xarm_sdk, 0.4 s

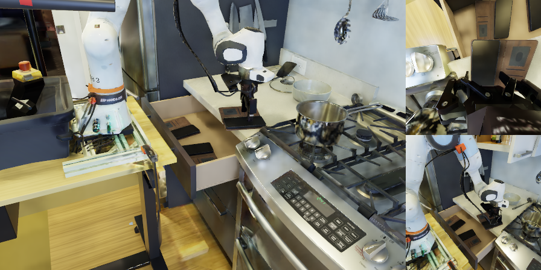R 495 -177 37, -1 -3 -100, 28 96 -3, 88. Camera -135 -1142 638, 35 78 -52, 91 -41 0
arm.set_servo_cartesian([494.7, -177.0, 36.9, -178.2, -0.3, 163.7])
arm.set_gripper_position(850)

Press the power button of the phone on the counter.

arm.set_servo_cartesian([500.8, -178.9, 22.6, -179.0, 0.2, 163.8])
